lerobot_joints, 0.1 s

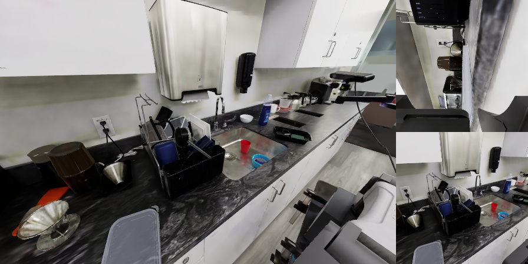R joints 85 174 93 80 74 90, 196 527 168, 98 19 -1, 0 -2 -100, 61. Camera 84 463 620, 75 -47 -47, -53 -84 -1
{"j1.pos": 85.2, "j2.pos": 174.1, "j3.pos": 93.0, "j4.pos": 79.6, "j5.pos": 74.5, "j6.pos": 90.1, "grip.pos": 83}

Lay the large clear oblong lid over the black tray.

{"j1.pos": 84.7, "j2.pos": 174.9, "j3.pos": 93.5, "j4.pos": 80.0, "j5.pos": 73.7, "j6.pos": 89.8, "grip.pos": 81}
